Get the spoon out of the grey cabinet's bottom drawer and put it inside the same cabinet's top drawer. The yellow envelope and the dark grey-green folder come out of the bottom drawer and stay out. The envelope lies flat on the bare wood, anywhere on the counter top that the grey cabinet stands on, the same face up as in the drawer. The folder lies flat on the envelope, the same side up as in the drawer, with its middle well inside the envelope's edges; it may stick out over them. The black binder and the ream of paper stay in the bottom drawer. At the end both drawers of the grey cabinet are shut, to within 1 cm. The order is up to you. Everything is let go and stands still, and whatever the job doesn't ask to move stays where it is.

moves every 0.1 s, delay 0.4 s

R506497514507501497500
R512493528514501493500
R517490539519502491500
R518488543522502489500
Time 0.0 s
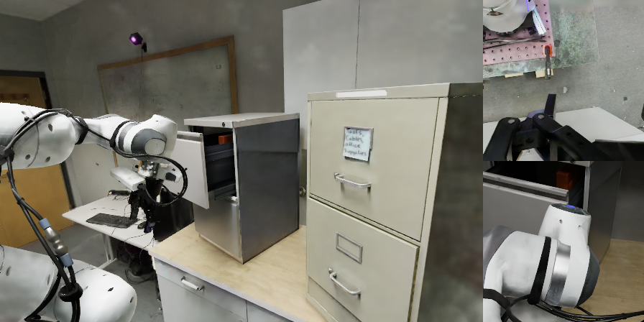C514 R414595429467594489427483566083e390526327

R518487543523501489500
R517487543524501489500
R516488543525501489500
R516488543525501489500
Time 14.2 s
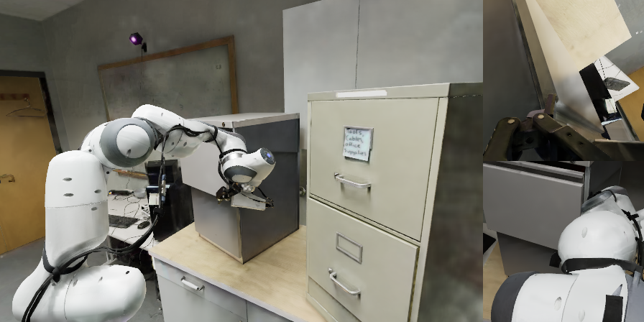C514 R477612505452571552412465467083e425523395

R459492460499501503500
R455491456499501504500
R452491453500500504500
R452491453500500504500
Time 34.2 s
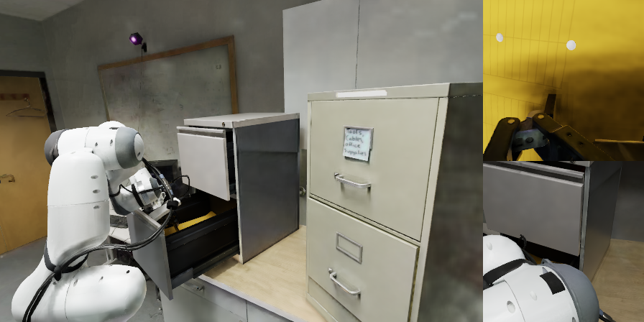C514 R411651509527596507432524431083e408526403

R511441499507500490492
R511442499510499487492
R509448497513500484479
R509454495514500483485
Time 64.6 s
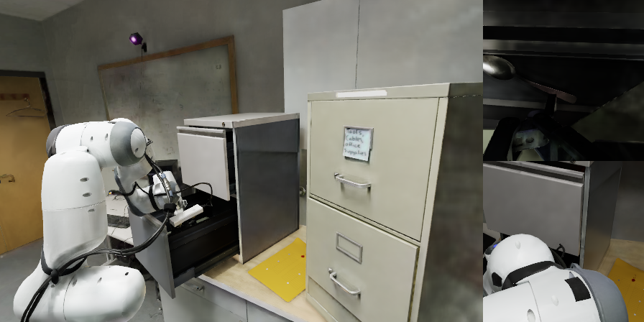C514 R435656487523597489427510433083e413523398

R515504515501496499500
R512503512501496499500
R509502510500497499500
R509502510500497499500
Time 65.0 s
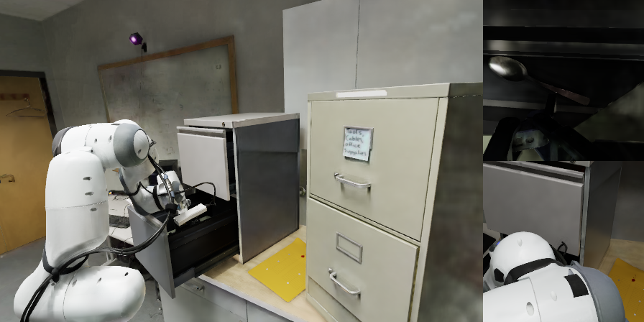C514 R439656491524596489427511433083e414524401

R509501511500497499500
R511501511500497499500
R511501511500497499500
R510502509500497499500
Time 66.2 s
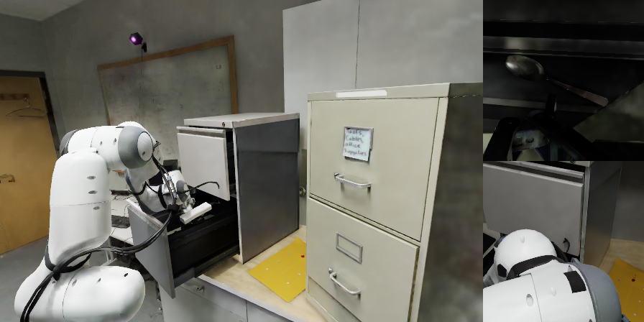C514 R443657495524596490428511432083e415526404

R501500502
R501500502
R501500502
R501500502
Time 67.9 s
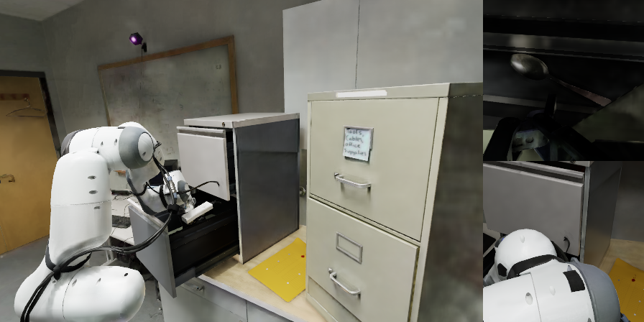C514 R445657497526596491430513430083e415527405

R503469507509500495500
R503464506511500495500
R501459503513499494500
R499458500514499494500
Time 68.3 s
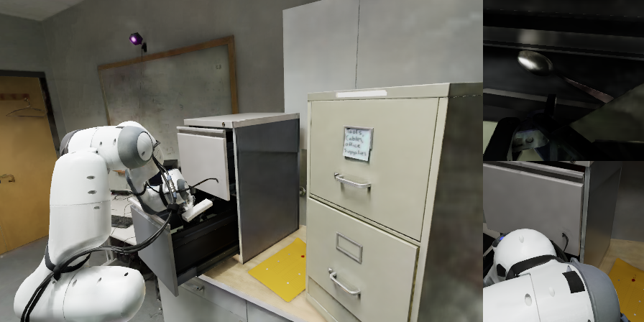C514 R446654499530595495432518429083e415526404

R498458496515499492489
R496458493516499492489
R497460492517499490480
R498460493518499488488
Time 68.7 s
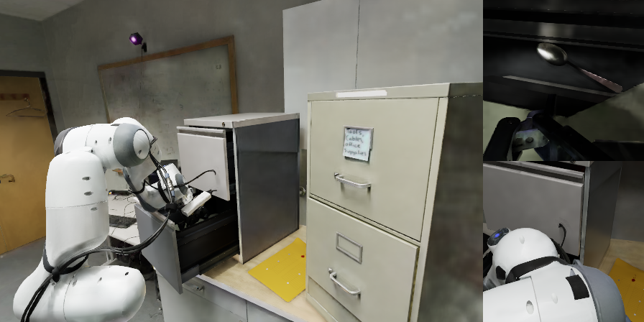C514 R448646505536593506435529430083e414524400

R499463493517499487477
R500466494517499486486
R501472495515499487475
R502475495514499488485
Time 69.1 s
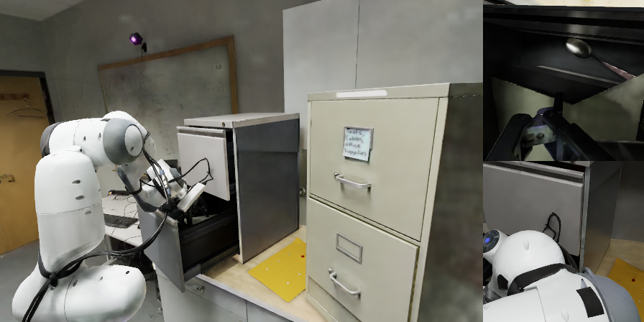C514 R449634509546586523442548434065e414520392

R504480496512500491478
R505481497509501493485
R503487493506502496468
R501490491504502498475
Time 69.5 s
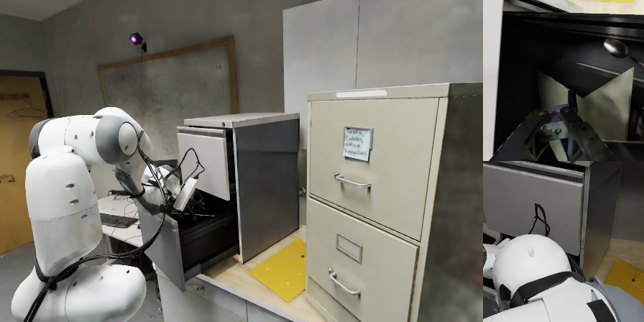C514 R450624512557572538455567441043e414518386

R500492490502502499479
R500493489502503500489
R496493490502503501494
R493495490
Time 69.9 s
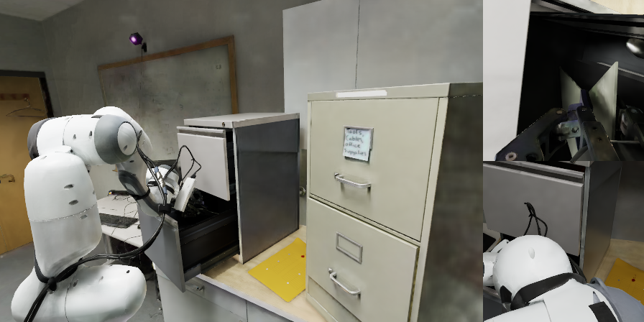C514 R452621514561565545461575446016e414518386

R493496489
R494497490
R496498492
R498500494
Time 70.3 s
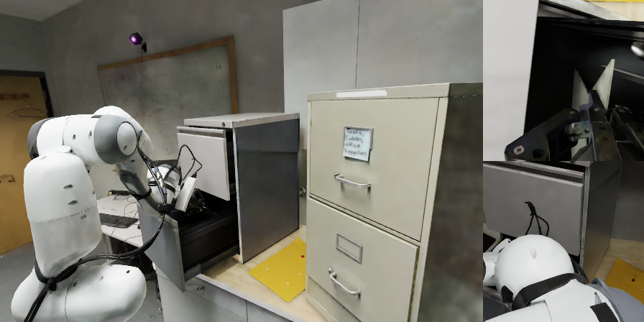C514 R453619514562564545461576448002e414518385

R501502496
R502503498
R503504499
R503503499
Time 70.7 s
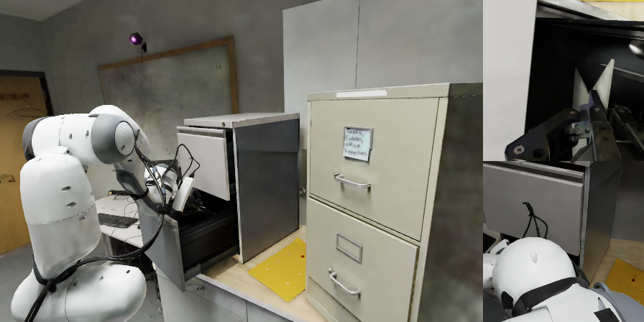C514 R451618512563563546461576449002e413517383

R503503499
R503503500
R502503500
R502502501
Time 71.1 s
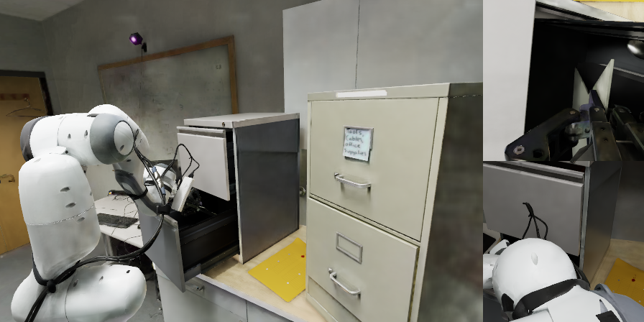C514 R451618511562563546460576449002e413517382

R502502501
R502502501
R501502501
R501501501
R501501502
R501501502
R501501502
R501500502
R501500502
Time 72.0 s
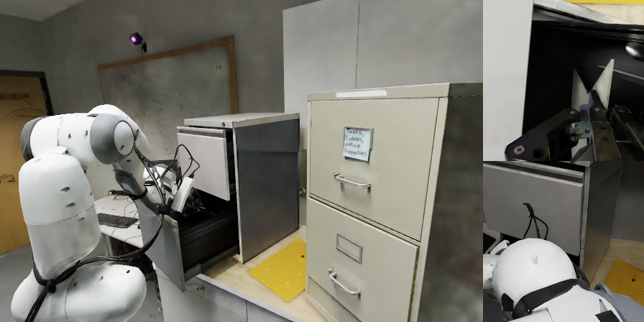C514 R451618511563564545460576449002e413517382

R500500502
R500500502
R500500502
R494488498
R489477494
R481461487
R474446480
R469434472501499501498
R468428465501499502498
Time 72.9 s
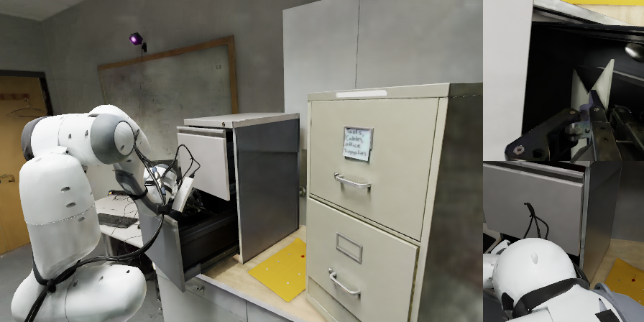C514 R452618511563564544459575448002e413517382

R469426459501500505498
R472426455501500506498
R474429453501500507498
R476431452501500508498
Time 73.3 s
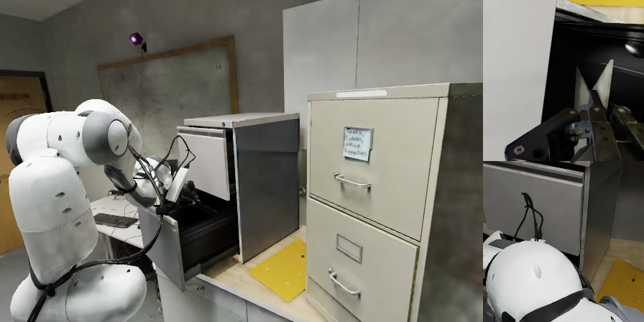C514 R446607509562566543458574447002e413516374

R476433453500501508498
R476434454500501508498
R476432457500501508498
R476431460500501509498
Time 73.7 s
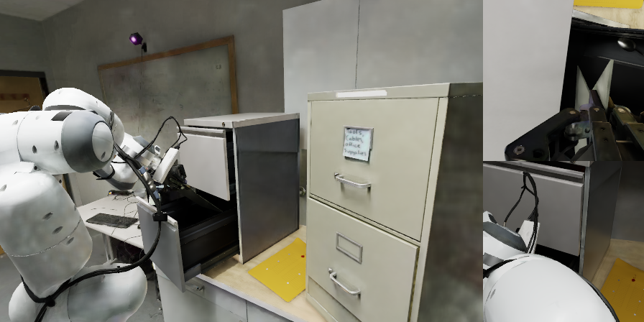C514 R438586500557571542453570446002e414515356

R477430462500501509498
R478431463500501509498
R485449473501501506498
R491468484501502503498
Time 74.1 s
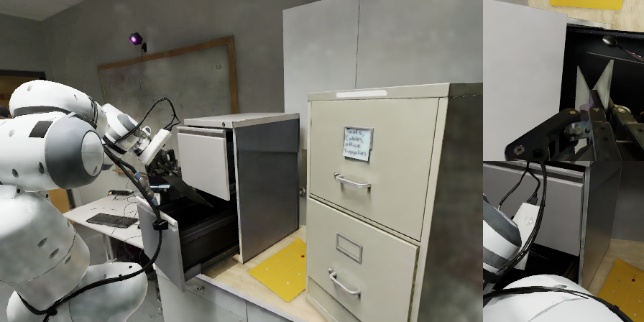C514 R431568487550577540446564445002e416518342

R497485492
R499493496
R500494498
R499493498
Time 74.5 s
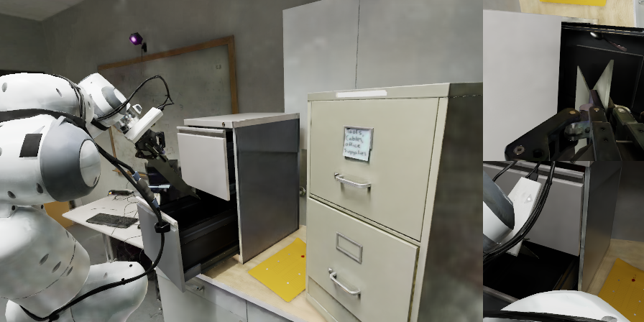C514 R425551478543581540441558444002e418520335

R499493498
R499494499
R500496499
hold
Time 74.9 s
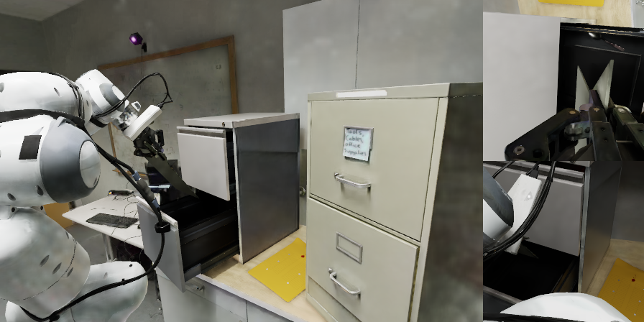C514 R425550477542582539441558444002e419520335

hold
hold
hold
R511501490
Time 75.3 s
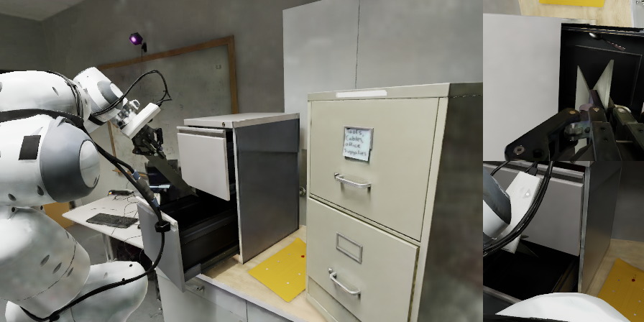C514 R425549477543581539440558445002e419520335

R521502480500499498498
R531503471
R538505463501498498498
R539507460501497498498
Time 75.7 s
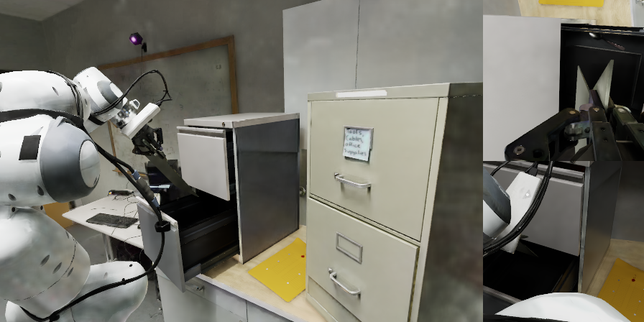C514 R425549476543581539440558445002e419520334

R539508458500496498498
R538510458500496498498
R538510458500496497498
R529510468500496497498
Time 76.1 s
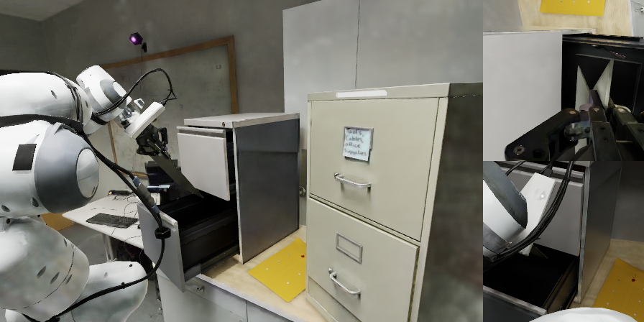C514 R432548471544581538439558446002e420522330

R528510468500496498498
R530510468500496498498
R534510465500496497498
R528509471501497497498
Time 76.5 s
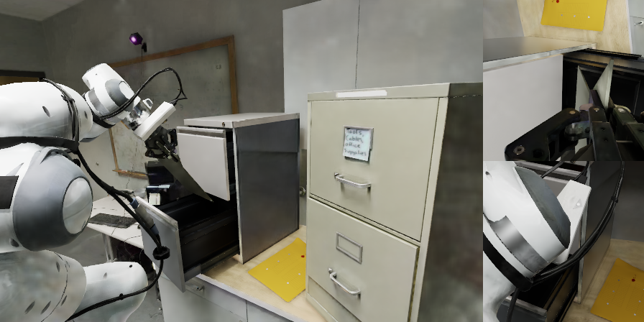C514 R443549460544581538439559446002e423528319

R528510469501496498498
R529510467500496498498
R533510464500496497498
R526509471500496498498
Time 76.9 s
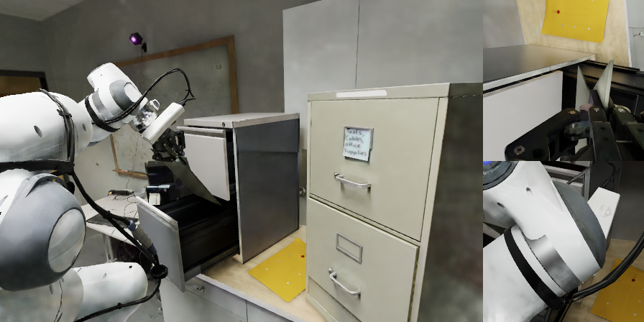C514 R451550452545581539440559446002e424534312

R526510471501496498498
R527510470500496497498
R532511466500496497498
R525510473500496497498
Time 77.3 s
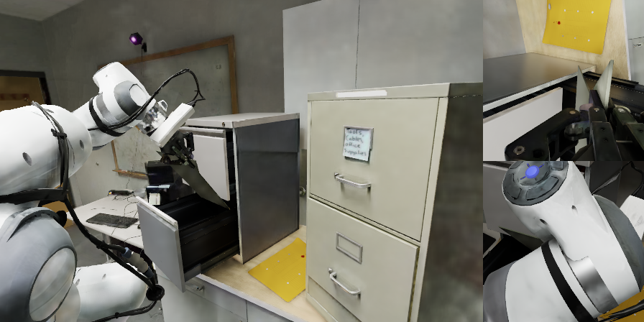C514 R460551443545581539441559446002e424540305

R525510472501496498498
R526510470501496497498
R530510467500496497498
R524510473500496498498
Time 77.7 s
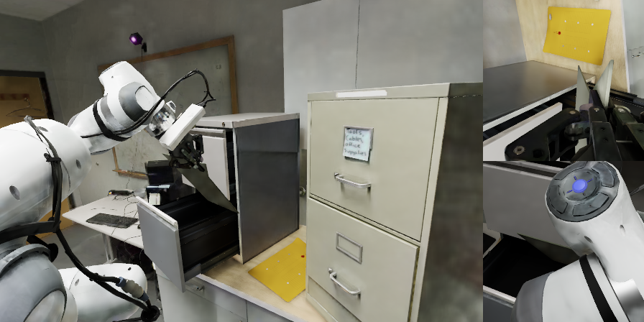C514 R469552434545580539441560445002e424546300

R524510473500496498498
R526511473500496497498
R530511470500496497498
R523510476501496497498
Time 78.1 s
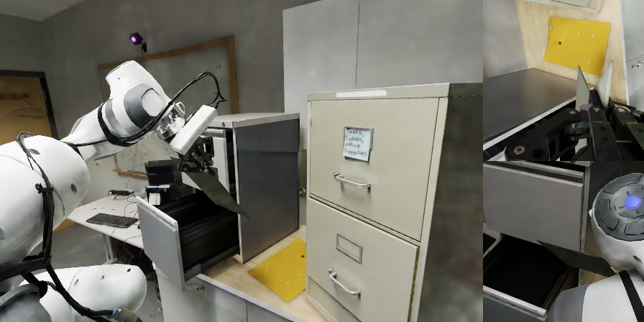C514 R478553426546580539442560445002e423552295

R525515481501496497498
R529520486501496497498
R534525488500496497498
R525520494501495497498
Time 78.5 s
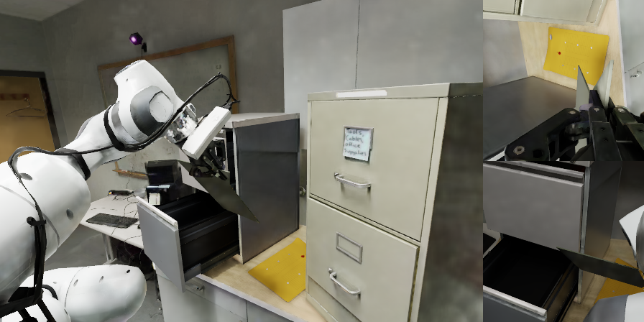C514 R485554418546580539442560445002e422557292

R522523506502496497498
R521527516503496496498
R524533523502497496498
R518528521502497497498
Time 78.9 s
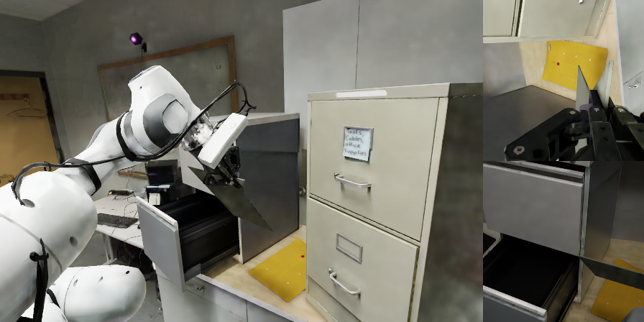C514 R496558411547580537442560445002e422562289

R516528526502498497498
R515528531502499497498
R517531536502499497498
R512526532
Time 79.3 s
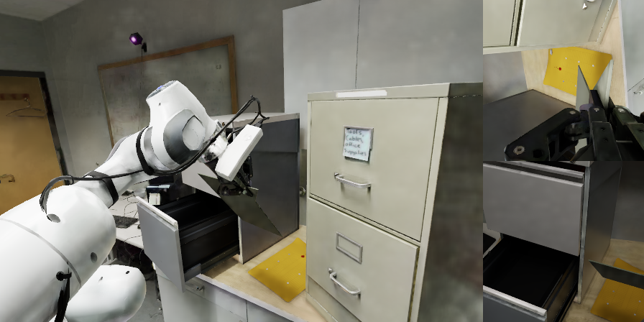C514 R503564412547579538443561445002e424563289

R513527533
R515528534502499498498
R518532536
R513527530
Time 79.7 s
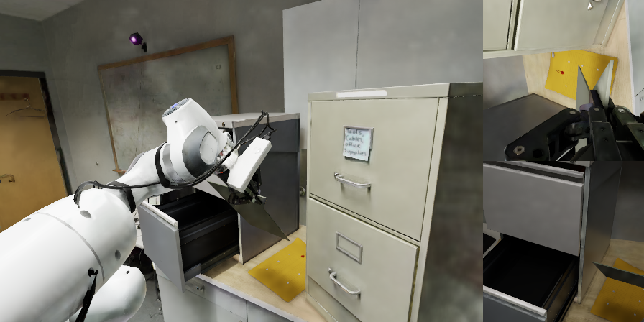C514 R510574418549578538443562446002e426560291

R513527531502499499498e513476520
R515527533e515474524
R519529535502500498498
R516523530
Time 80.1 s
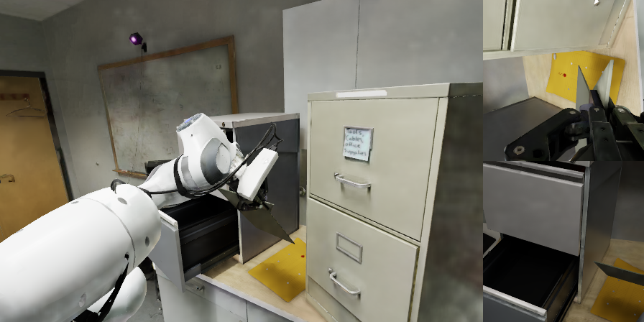C514 R515582425550578538443562446002e431555295

R517524532502500498498
R519525533
R521529535502500498498
R516523530
